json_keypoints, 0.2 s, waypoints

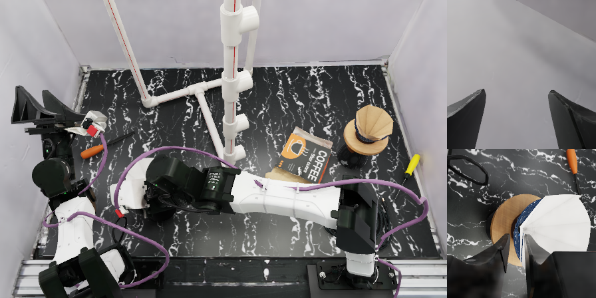R 145 217 218, 15 80 -59, 88 16 44, 15. L 301 435 405, 83 9 54, 55 -21 -81, 69. Camera -171 20 976, 50 2 -86, 1 -100 -2
{"right": {"points": [127.4, 121.9, 288.0, 129.9, 214.6, 209.7, 161.0, 220.2, 225.3]}, "left": {"points": [200.7, 424.4, 339.4, 325.3, 425.5, 368.7, 276.3, 444.2, 440.8]}}

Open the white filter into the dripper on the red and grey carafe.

{"right": {"points": [126.7, 121.9, 290.1, 129.8, 215.3, 212.7, 161.6, 220.6, 228.8]}, "left": {"points": [201.5, 425.2, 338.1, 326.1, 425.0, 368.1, 276.0, 444.6, 440.6]}}
